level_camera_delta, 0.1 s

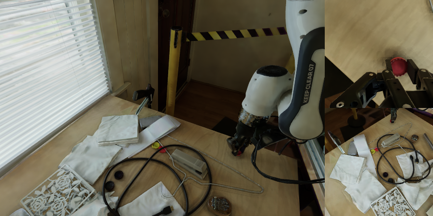R 296 581 444, 1 100 0, -92 1 -39, 30. Camera 600, 1 64 77, 100 -1 0

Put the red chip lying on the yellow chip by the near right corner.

R499501500500500501470
